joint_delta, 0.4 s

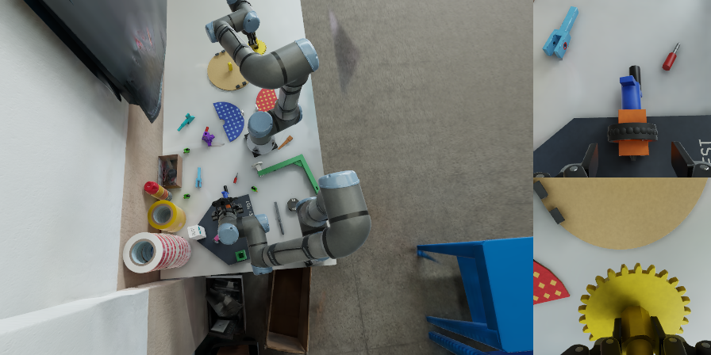R joints -176 -88 -113 -75 76 -65, -169 -740 187, -25 8 -96, -35 -94 1, 28. L joints -103 -86 -138 -43 61 85, 295 -34 94, -7 -49 -87, -99 15 0, 66. Camera 219 244 1429, -11 -24 -96, -91 42 0

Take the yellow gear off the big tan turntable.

R458490493516501506472 L500500500500500500501
